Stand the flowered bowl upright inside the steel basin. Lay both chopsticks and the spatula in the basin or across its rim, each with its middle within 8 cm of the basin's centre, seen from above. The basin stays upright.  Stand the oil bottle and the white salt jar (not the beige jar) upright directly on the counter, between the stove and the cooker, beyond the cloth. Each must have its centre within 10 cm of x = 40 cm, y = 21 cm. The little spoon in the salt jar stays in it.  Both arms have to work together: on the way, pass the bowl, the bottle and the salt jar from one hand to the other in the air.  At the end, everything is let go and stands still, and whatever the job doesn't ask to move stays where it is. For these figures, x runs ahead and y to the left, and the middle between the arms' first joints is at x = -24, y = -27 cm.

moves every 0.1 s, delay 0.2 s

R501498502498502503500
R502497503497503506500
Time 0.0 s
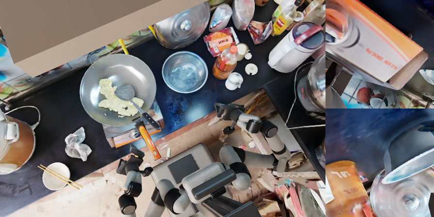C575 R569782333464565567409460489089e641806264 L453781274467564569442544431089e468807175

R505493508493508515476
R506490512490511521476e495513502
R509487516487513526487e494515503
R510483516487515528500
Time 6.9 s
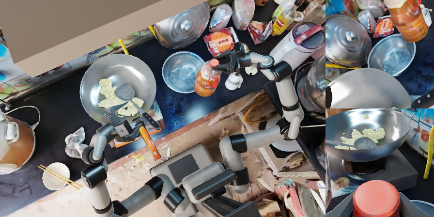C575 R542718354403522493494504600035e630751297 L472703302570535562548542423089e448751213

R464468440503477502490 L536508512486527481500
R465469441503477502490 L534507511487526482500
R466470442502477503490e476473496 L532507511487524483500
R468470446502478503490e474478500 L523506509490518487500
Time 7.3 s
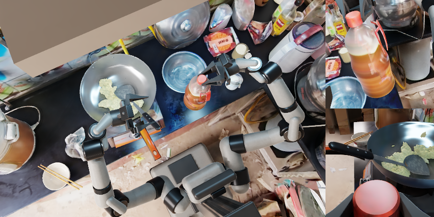C575 R527710333410523464464503593035e624739294 L487705306595519524522515404089e449748223

R470473451501480503490 L515505507493512491500
R478480465500485503490 L506502504497506495500e501511517
R486483474500489503490 L501501502499503498500e500513514
R496488489498494503490 L499502501
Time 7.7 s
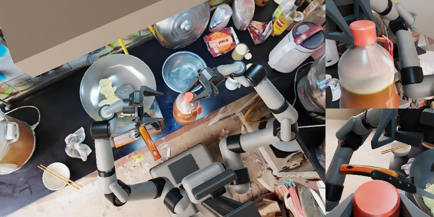C575 R514702313423524441439502579035e615731294 L496706309600505501501501400089e450748232

R501491497498498503490 L500503502
R503490496499498503490e498507506 L500503501
R504487492501498504490e499505504 Le500505504
R504488494501499504490 Le500505504
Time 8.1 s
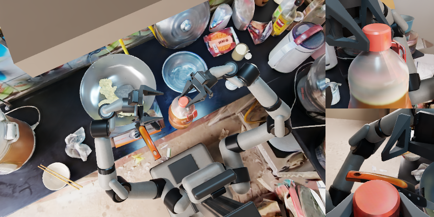C575 R511701310427523435434503575035e610732298 L496706309600503499499501400089e450751235

R504491496500499503490
R504491496500499503490
R503493496
R502494497
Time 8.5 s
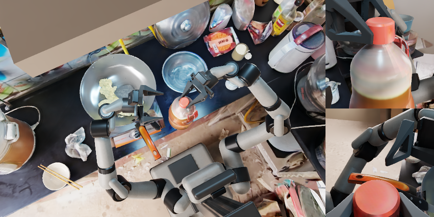C575 R511700309428522435433502575035e610733299 L495707309600503499499501400089e450752236

R501495498
R501498499
hold
hold
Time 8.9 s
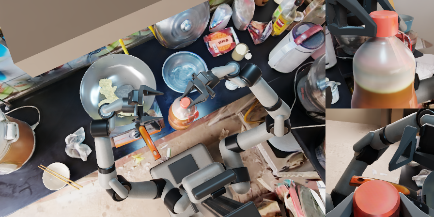C575 R512698308428521434433501574035e610733299 L495707309600503499499500400089e450752236

hold
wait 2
L504499500500500502500
L509499500500500503500
L521498499500500505500
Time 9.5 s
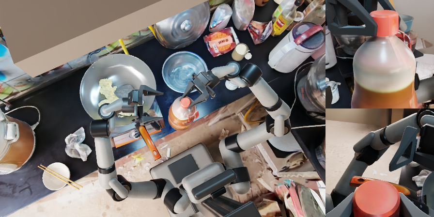C575 R512698308428521434433501574035e610733299 L495707309600504499499500400089e450752236

L531497498501500507500
L537499498501499507500e507496508
L537501500500499506500e506499509
L528505502
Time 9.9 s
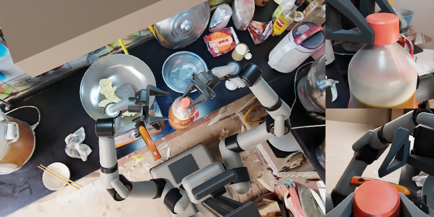C575 R512698308428521434433501574035e610733299 L503706308599510499498501400089e452750237

L518510507
L513510504
L510506500
L505504501
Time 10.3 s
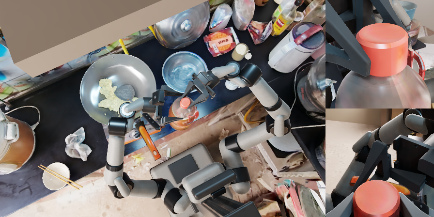C575 R512698308428521434433501574035e610733299 L514708309599514499499500400089e453750239

L502503502
hold
hold
hold
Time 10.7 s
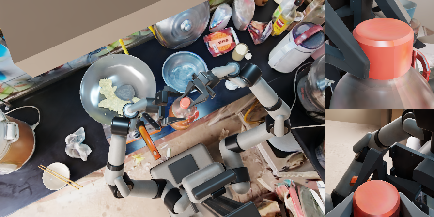C575 R512698308428521434433501574035e610733299 L516710309599514499499499400089e453751239

hold
hold
L500499500501500500460
L500499500501500500460
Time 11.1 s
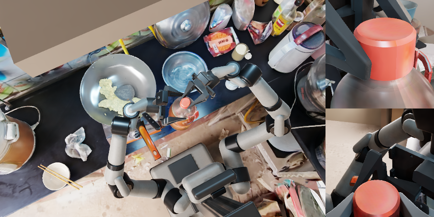C575 R512698308428521434433501574035e610733299 L516710309599514499499500400089e453751239

L500500500500500500460
L500499500500500500460
L500500500500500500460
L500500500500500500460
